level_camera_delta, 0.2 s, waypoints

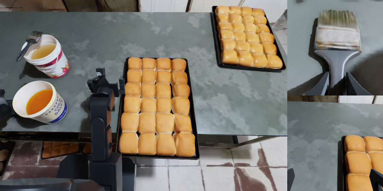R -156 550 369, 1 36 93, 100 -2 -1, 99. L -689 740 347, 5 64 76, 100 -1 -5, 22. Camera 754, -1 89 46, 100 1 0

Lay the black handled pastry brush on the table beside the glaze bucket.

R500500500500500500499 L501500500500501500478
